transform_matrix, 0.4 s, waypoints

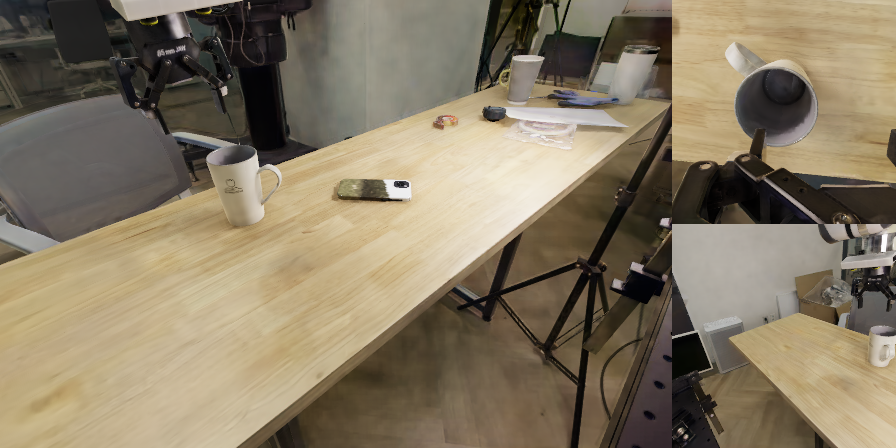R 725 27 193, 0 -7 -100, 1 100 -7, 84. Camera 214 208 351, 61 -54 -58, -69 -72 -5
matrix: -1.000 0.006 -0.004 0.725 0.006 0.997 -0.074 0.027 0.003 -0.074 -0.997 0.193; gripper: 0.084

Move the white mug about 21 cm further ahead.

matrix: -1.000 0.007 -0.002 0.726 0.007 0.998 -0.070 0.028 0.001 -0.070 -0.998 0.192
